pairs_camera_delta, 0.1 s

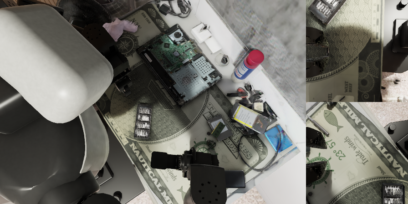R 122 230 827, 0 28 96, 10 -96 27, 27. L -122 -48 969, 0 27 96, -59 -78 21, 19. Camera 964, 0 -28 -96

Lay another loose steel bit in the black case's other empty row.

R: position x=+0 y=+0 z=+0 grip=-1 | L: position x=+45 y=+47 z=-14 rotation rx=-0.5 ry=+5.1 rz=+16.7 grip=-5
